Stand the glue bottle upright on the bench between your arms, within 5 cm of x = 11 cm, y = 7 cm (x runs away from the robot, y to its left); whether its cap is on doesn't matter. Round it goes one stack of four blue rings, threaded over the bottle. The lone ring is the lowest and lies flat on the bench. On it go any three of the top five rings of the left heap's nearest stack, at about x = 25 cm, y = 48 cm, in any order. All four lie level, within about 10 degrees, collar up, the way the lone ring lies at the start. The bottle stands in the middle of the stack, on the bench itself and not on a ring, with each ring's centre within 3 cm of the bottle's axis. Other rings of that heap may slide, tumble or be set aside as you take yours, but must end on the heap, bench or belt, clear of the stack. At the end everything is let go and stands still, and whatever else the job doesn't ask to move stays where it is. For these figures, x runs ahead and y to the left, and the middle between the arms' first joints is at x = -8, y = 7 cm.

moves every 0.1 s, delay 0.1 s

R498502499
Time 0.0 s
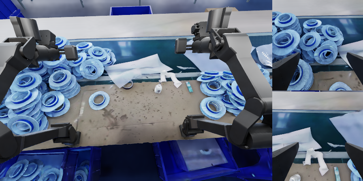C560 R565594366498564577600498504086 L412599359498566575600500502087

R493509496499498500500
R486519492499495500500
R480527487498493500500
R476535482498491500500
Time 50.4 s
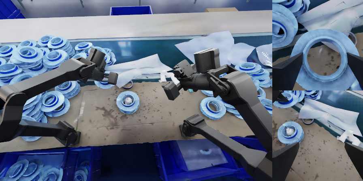C560 R538610323455572553575499566085 L460634345517585549594500467073

L568499446501541500490
L553498450502534499490
L538498460502526499490
L521499476501515499490
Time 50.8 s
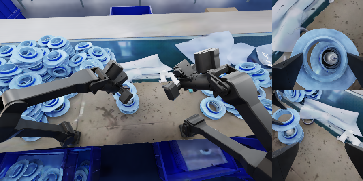C560 R538610323455572553575499566085 L486634325541584535565500424073

L508499490500506499490
L502501498
hold
hold
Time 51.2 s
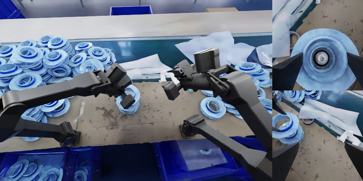C560 R538610323455572553575499566085 L489634321545584531558500418073

hold
L500505499
L501511498
L500515498
L501516498
L500516499
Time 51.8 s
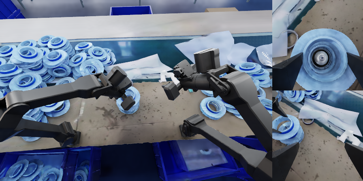C560 R538610323455572553575499566085 L490638320545584531557499418073

L500516500
L500515500
L500515500
L499512500
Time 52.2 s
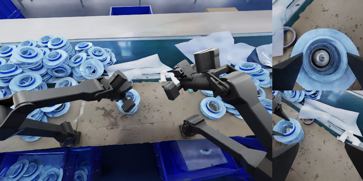C560 R538610323455572553575499566085 L490644320545584531557499418073

L499509500
L499505500
L499503500
L500502499501500501514
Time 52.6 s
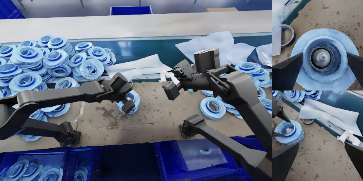C560 R538610323455572553575499566085 L490646320545584531557499418073

L500501500501500501513
L500500500500500500510
hold
hold
